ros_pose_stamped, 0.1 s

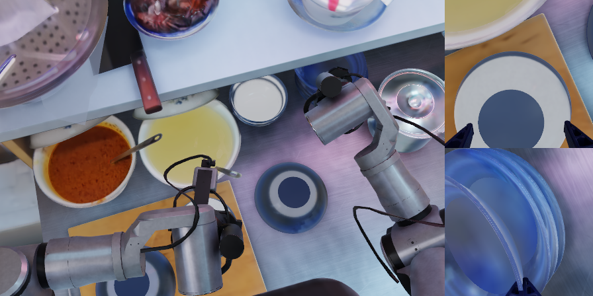R 562 -334 114, 49 -30 -82, -70 43 -57, 3. L 349 0 126, 38 -15 -91, -35 -94 0, 71. Camera 124 31 1084, 36 -10 -93, -26 -96 0
right_pose: {position: {x: 0.5619, y: -0.3336, z: 0.1142}, orientation: {x: -0.463, y: 0.834, z: -0.262, w: 0.147}}
right_gripper: {position: 0.0025}
left_pose: {position: {x: 0.3490, y: 0.0002, z: 0.1263}, orientation: {x: 0.962, y: -0.173, z: 0.207, w: 0.038}}
left_gripper: {position: 0.0709}

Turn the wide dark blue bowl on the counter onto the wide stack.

right_pose: {position: {x: 0.5630, y: -0.3339, z: 0.1123}, orientation: {x: -0.462, y: 0.834, z: -0.263, w: 0.147}}
right_gripper: {position: 0.0000}
left_pose: {position: {x: 0.3489, y: 0.0051, z: 0.1234}, orientation: {x: 0.963, y: -0.171, z: 0.203, w: 0.037}}
left_gripper: {position: 0.0716}
